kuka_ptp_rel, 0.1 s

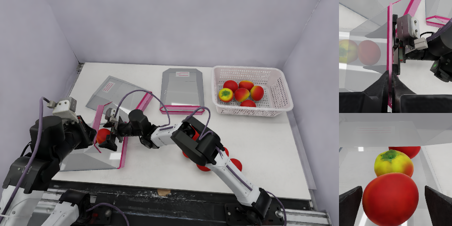R joints 55 145 94 45 -35 -4, 297 279 66, 0 100 -8, 100 0 -1, 91. L joints -11 34 46 -42 -3 -19, 221 252 233, 86 -14 -49, 0 -96 26, 3. Camera -129 -27 838, 57 3 -82, 1 -100 -3

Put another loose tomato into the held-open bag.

R: PTP_REL {A1 -0.11, A2 -0.66, A3 -0.45, A4 -0.68, A5 -0.07, A6 -0.30}
R: GRIP(90.6)
L: GRIP(0.0)
